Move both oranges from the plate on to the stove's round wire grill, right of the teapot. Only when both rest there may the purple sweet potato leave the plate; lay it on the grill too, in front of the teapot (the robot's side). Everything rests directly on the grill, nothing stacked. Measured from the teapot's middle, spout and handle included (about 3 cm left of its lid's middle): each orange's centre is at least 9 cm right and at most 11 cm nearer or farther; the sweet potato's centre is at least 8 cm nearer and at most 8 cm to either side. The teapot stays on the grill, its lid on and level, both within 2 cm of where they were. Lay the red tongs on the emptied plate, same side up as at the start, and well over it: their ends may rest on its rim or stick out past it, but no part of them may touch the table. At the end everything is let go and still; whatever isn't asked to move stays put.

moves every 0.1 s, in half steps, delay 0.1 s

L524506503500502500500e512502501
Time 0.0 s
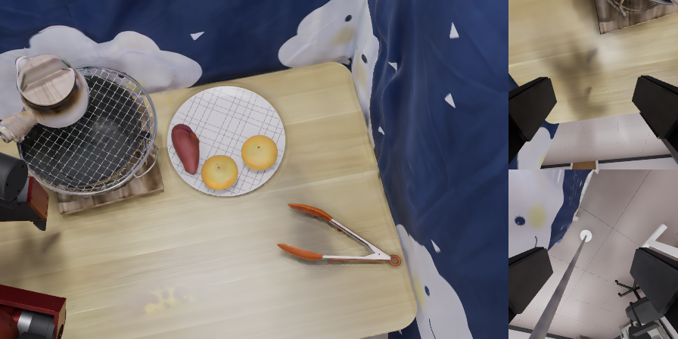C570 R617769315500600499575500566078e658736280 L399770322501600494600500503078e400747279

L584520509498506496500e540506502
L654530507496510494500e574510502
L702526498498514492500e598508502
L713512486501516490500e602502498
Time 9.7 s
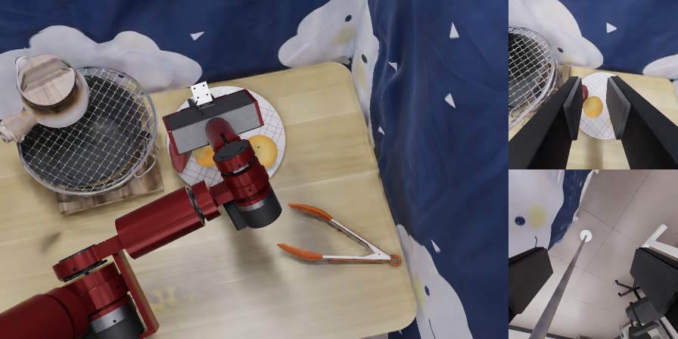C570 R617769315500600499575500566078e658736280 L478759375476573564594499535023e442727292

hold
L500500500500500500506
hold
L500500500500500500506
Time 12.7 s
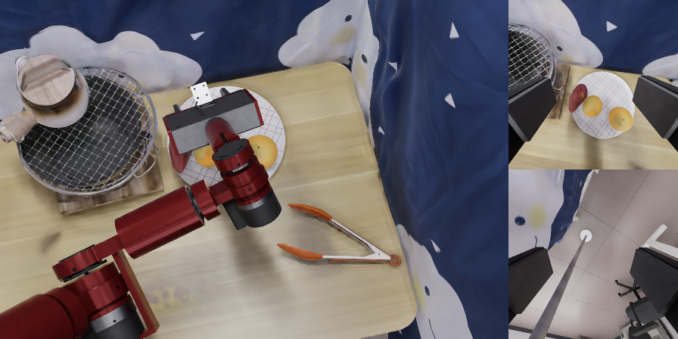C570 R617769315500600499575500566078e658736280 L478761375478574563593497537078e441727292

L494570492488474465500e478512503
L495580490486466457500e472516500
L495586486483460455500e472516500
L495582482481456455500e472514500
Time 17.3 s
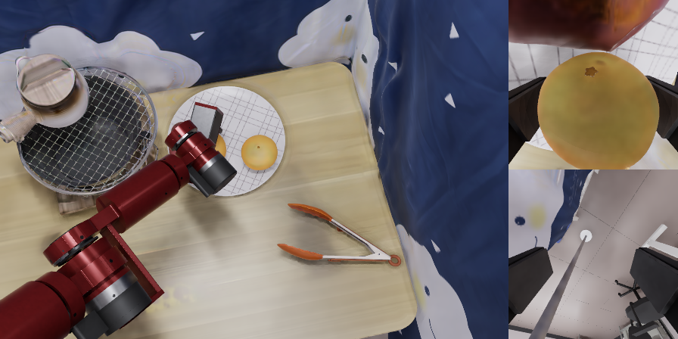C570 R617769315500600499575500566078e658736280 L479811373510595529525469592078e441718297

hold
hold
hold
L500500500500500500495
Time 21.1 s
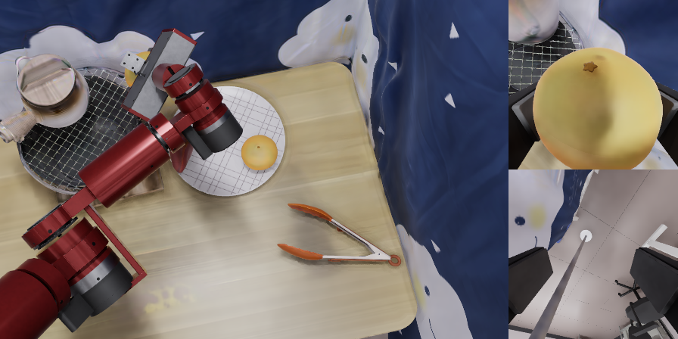C570 R617769315500600499575500566078e658736280 L449757388461577550553474581067e435713302

L420568497498526566500e471558484
L454544493498518540500e479538489
L482520495499506516500e490516495
L496504500
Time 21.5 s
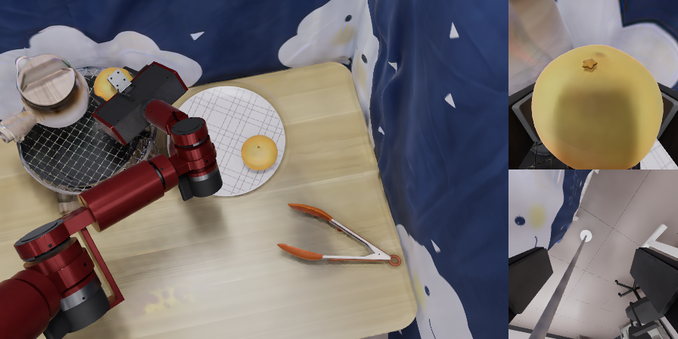C570 R617769315500600499575500566078e658736280 L435769388442557558570500571067e429723299

hold
hold
hold
hold
L500500500500500500514
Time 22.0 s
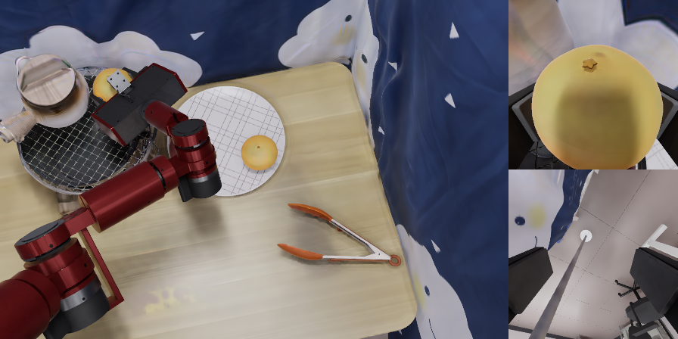C570 R617769315500600499575500566078e658736280 L435769388441557558570501571067e429723299

L500500500500500500511
hold
hold
hold
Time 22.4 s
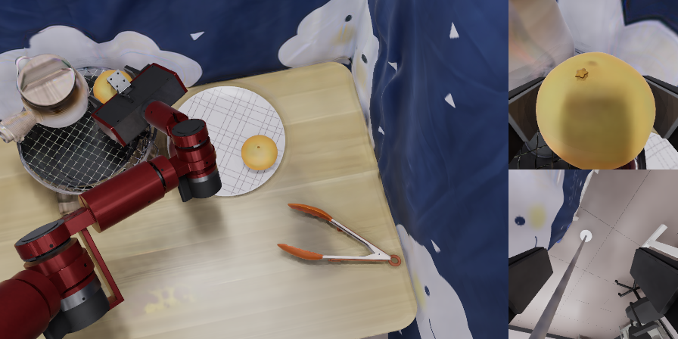C570 R617769315500600499575500566078e658736280 L435769388441557558570501571078e429723299

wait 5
L506496494498502500500e500504498
L525482477496504502500e502508494
L543468456494506506500e509512490
L556456439492508506500e513516487
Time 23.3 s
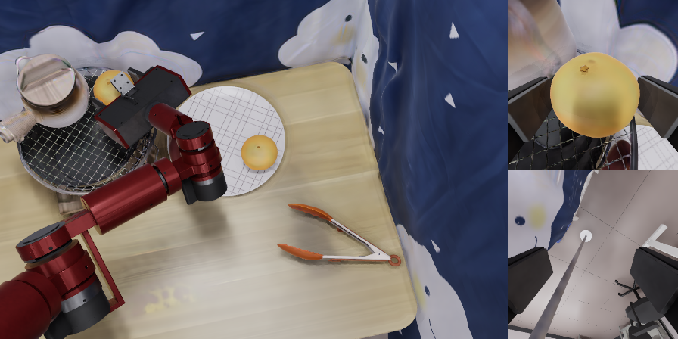C570 R617769315500600499575500566078e658736280 L438766384441557557571503570078e430724298

L559448421490510503500e515520483
L551448413486510501500e515522483
L539454412486508501500e517518483
L527458417486506501500e517516485
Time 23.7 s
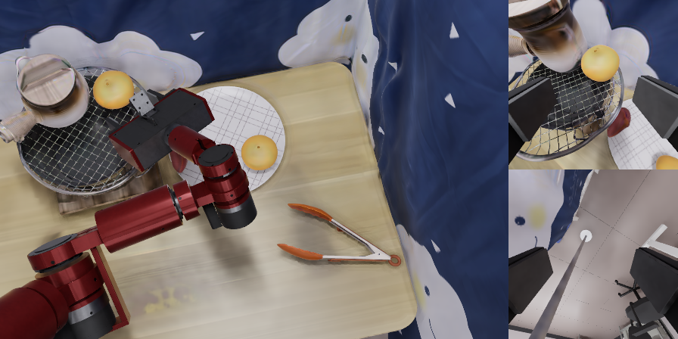C570 R617769315500600499575500566078e658736280 L449754367443560556575512565078e433728295

L520468435488506499500e513512487
L510484461494504498500e506508492
L503496486e500504496
hold
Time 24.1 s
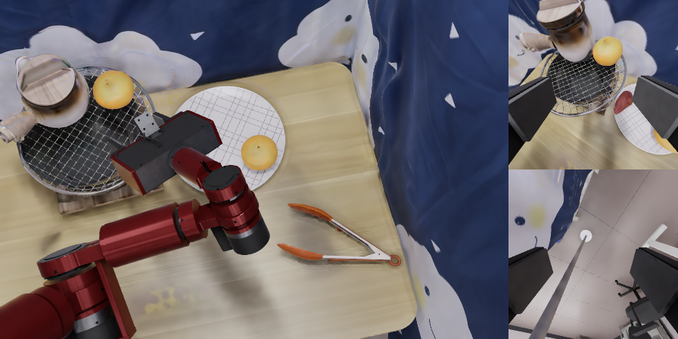C570 R617769315500600499575500566078e658736280 L452748355445564553577515562078e435730293

hold
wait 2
L504504502498502500500e500500500
L511514511496508500500e498504498
L521528519496516498500e494510496
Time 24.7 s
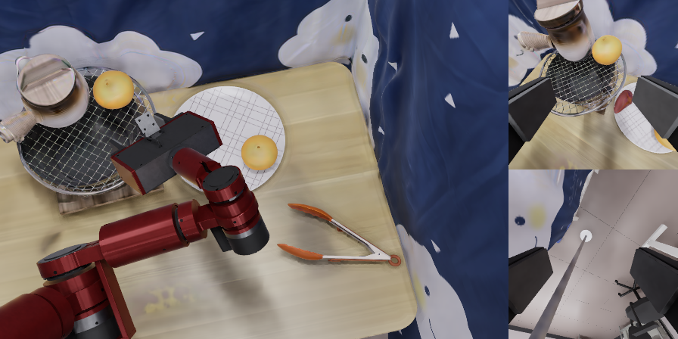C570 R617769315500600499575500566078e658736280 L453749356446565554578516560078e435731293

L529544526494524496500e488516493
L536556530492530498500e486518491
L546566531492534496500e484520491
L554572529492536494500e483522489
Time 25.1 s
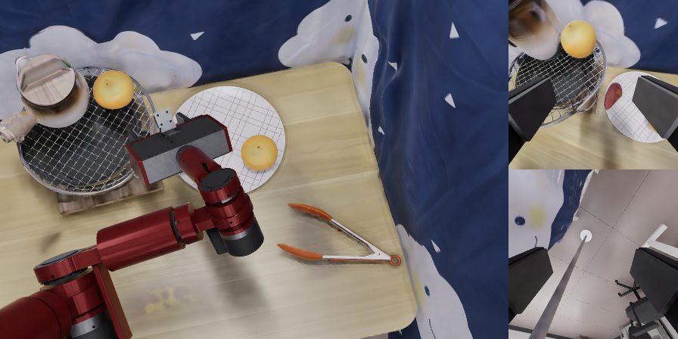C570 R617769315500600499575500566078e658736280 L461759362460569561589515542078e433734291

L559576525492540494500e483524487
L563578518492542494500e479526485
L564578510492542492500e479526483
L566576504495542490500e479526483
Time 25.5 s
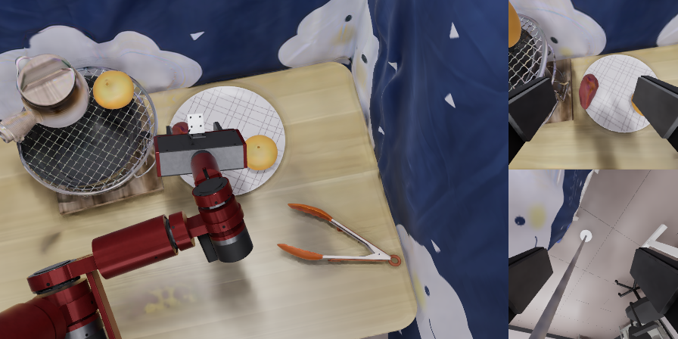C570 R617769315500600499575500566078e658736280 L473773367481573566598512515078e429738289

L566572496497542490500e479524483
L561566489497540490500e479522483
L555558485499534490500e483520483
L549548483499530490500e485518483
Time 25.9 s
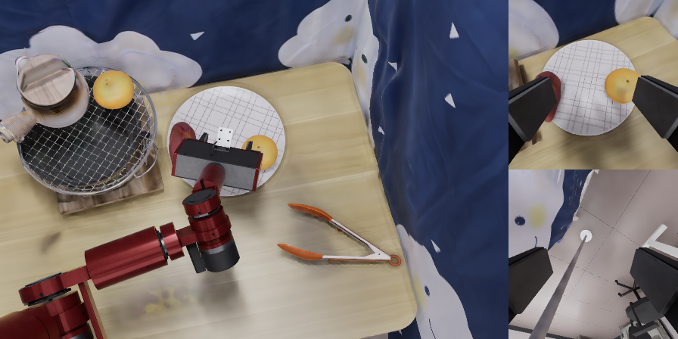C570 R617769315500600499575500566078e658736280 L490790367513575565598502478078e425744285

L539538480498526492500e485516485
L531530482500520492500e487512489
L523522485500514494500e490510491
L512514493500508498500e494506494
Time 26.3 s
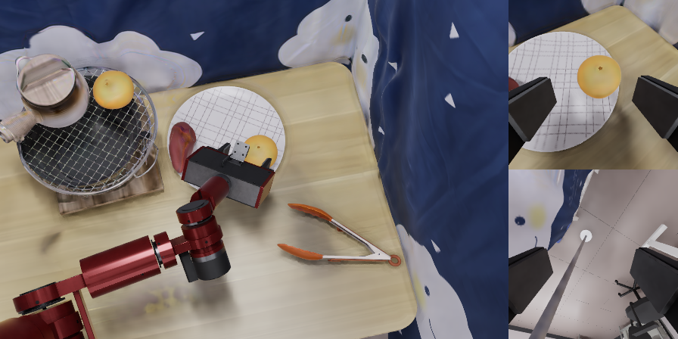C570 R617769315500600499575500566078e658736280 L499796363528574561592496462078e422746282

L502506498e498502498
hold
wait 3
L504504504e502500500
L509512515e512494505
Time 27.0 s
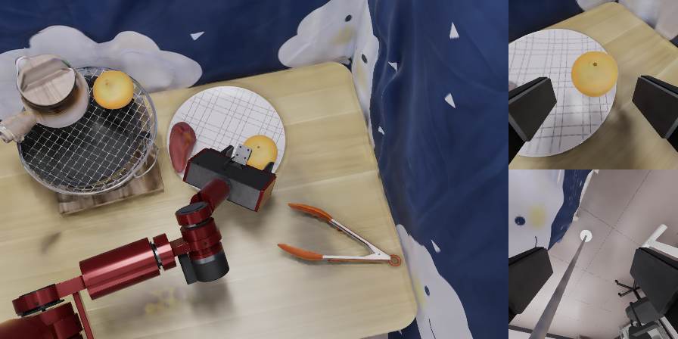C570 R617769315500600499575500566078e658736280 L500799362531573560591495459078e422747282

L515520525502500498500e522488509
L516528531e529482512
L516534531e537478514
L516534529e541474514
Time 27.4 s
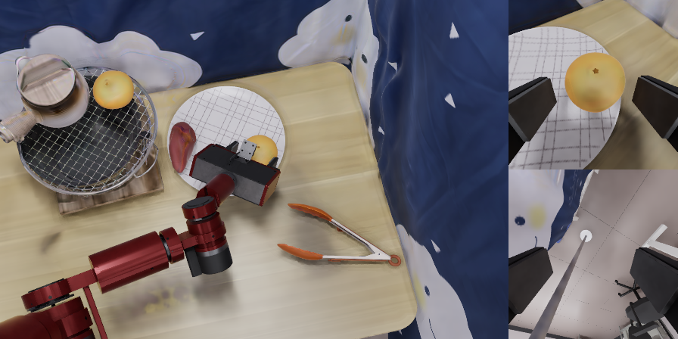C570 R617769315500600499575500566078e658736280 L503804368532573561591495458078e427744284

L513530521e537476512
L511522515e529478510
L508512506e520486507
L504502502e508494502
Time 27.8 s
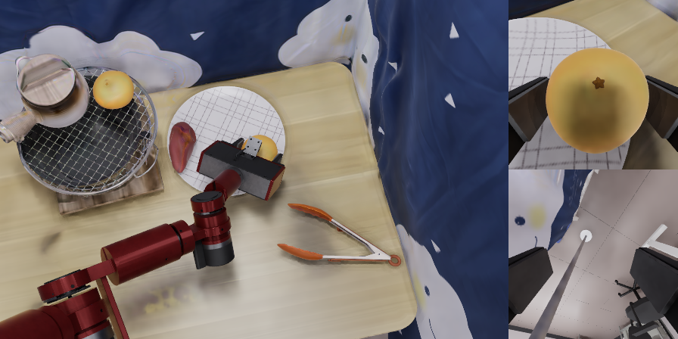C570 R617769315500600499575500566078e658736280 L505810372532573561591495459078e433740286

hold
hold
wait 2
L500500500498500500495
L500500500498500500495
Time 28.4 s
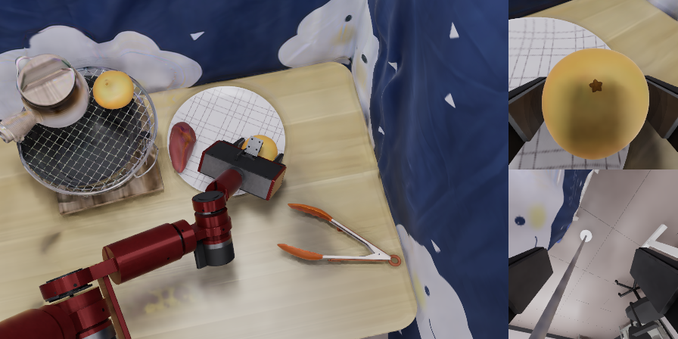C570 R617769315500600499575500566078e658736280 L506811372532573561591495459076e434739286

L500498502500500500491
L500500500500500500491
L500502500500500500491
L500502500500500500491
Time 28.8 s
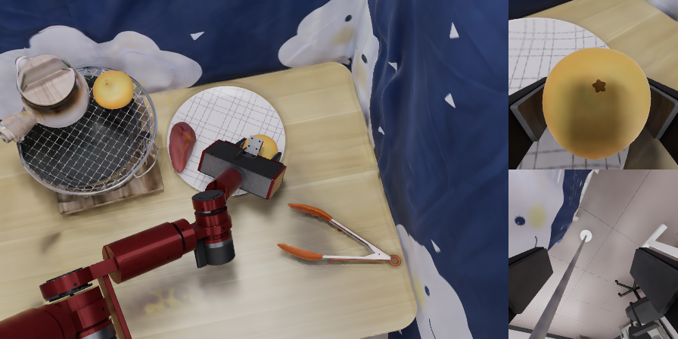C570 R617769315500600499575500566078e658736280 L506810372532573561591495459067e434739286

L500500500500500500491
L500500500500500500495
L500500500500500500495
L500500500500500500495
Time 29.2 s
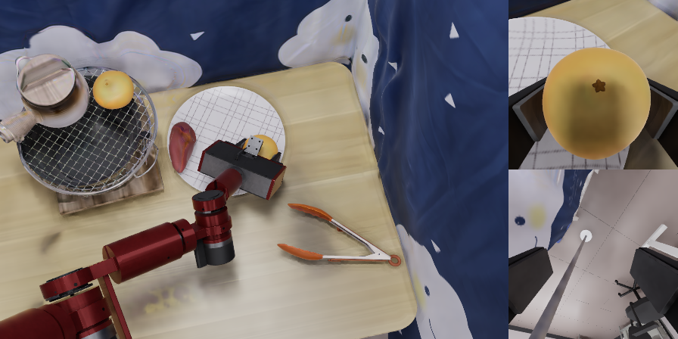C570 R617769315500600499575500566078e658736280 L506811372532573561591495459066e434739286

L500500500500500500506
hold
hold
L498496502e498500502
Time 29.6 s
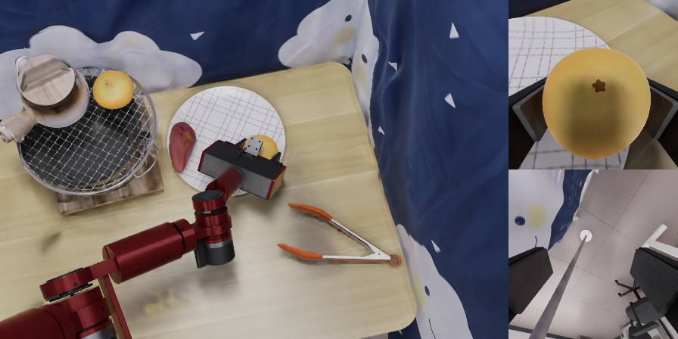C570 R617769315500600499575500566078e658736280 L506811372532573561591495459066e434739286

L492486508500496502500e496500502
L481472515502490502500e492500504
L475458519502486502500e488502503
L465448522502484502500e484500505
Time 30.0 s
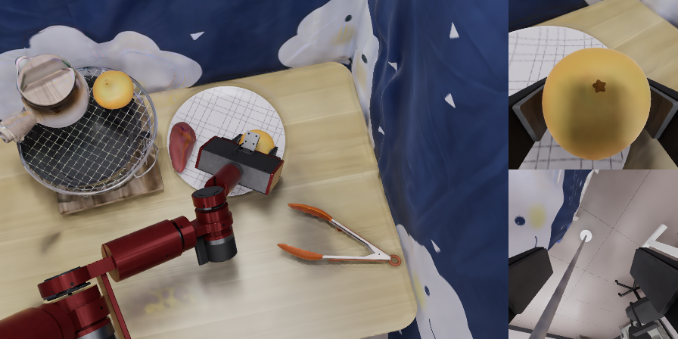C570 R617769315500600499575500566078e658736280 L504807373529573562592496462066e433739287

L457438524502482502500e482500505
L447428521502478502500e480500505
L439422515500476502500e480500507
L433420508500474502500e480498507
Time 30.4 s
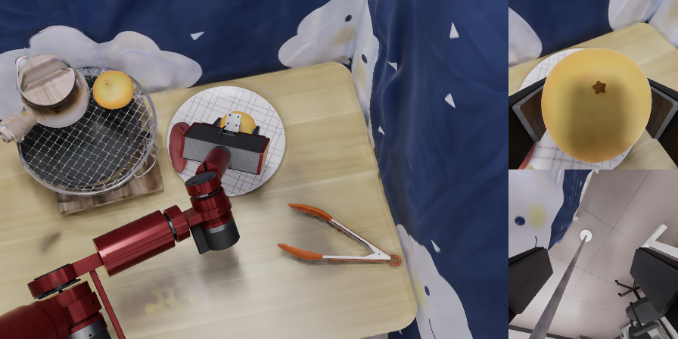C570 R617769315500600499575500566078e658736280 L492792378516573566598499479066e429739288

L428416502500474502500e478498507
L426420496498476500500e478498507
L423422488496478500500e478498507
L423426480496478500500e478498507
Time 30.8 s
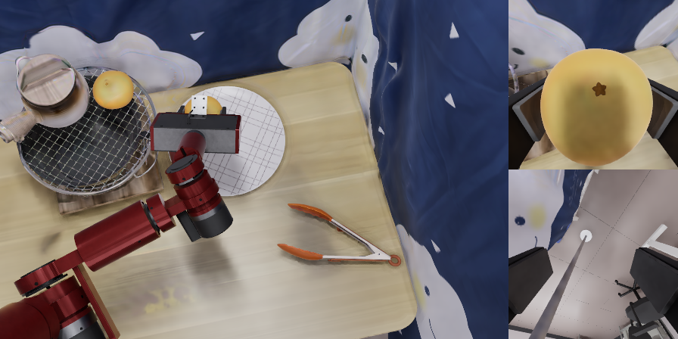C570 R617769315500600499575500566078e658736280 L476775377501575567600500498066e424739289

L427434476496480500500e480496507
L433442474496482500500e482496505
L441452473496486500500e486498505
L453462475496490500500e488498503
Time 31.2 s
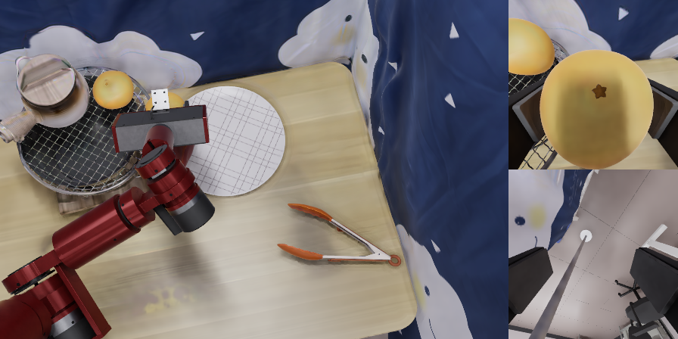C570 R617769315500600499575500566078e658736280 L462763373492577564599500512066e420739290

L467472482498492500500e492498504
L482484491e496498502
L494494498e498498502
hold
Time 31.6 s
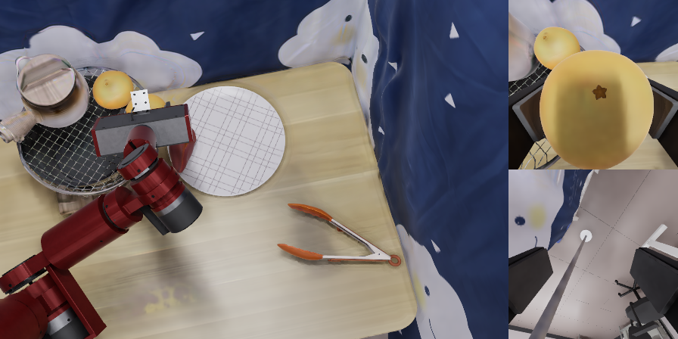C570 R617769315500600499575500566078e658736280 L455756368489578562598500518066e418739291

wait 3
L466528494504488498500e481524481
L407578479512468493500e443564439
L400588468512468495500e436570426
L449550477504486500500e468534460
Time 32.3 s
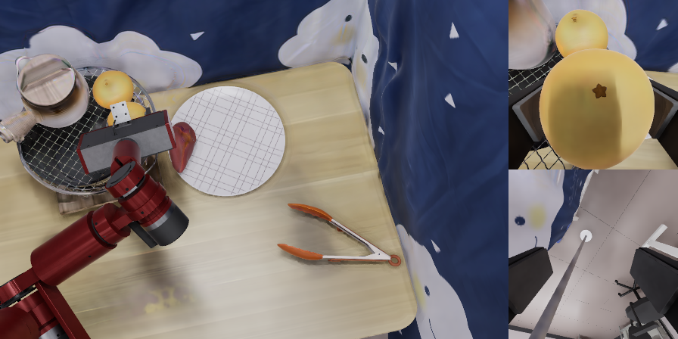C570 R617769315500600499575500566078e658736280 L443765366482574565595495532066e412745284

L490514493
hold
hold
hold
L500500500500500500514
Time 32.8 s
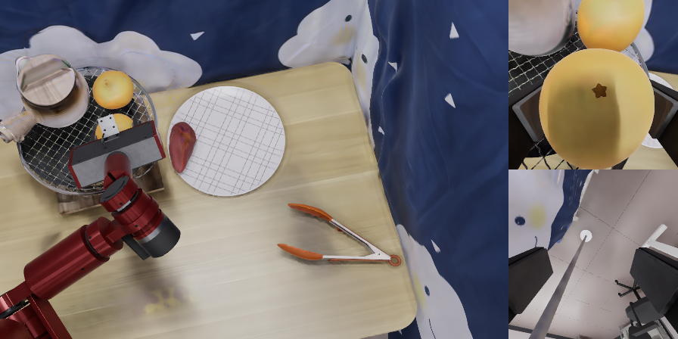C570 R617769315500600499575500566078e658736280 L439769365480573565594495535066e409749280

L500500500500500500512
hold
hold
hold
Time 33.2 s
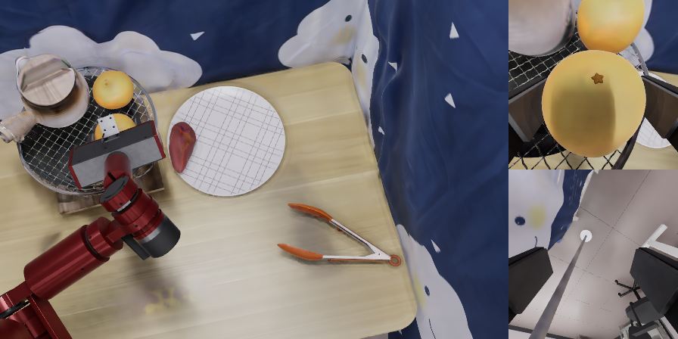C570 R617769315500600499575500566078e658736280 L439769365480573565594495535078e409749280

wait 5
L505490488502500502500e506506492
L516470463508500506500e525516479
L523456443512500507500e538522470
L519468453508500502500e531518476
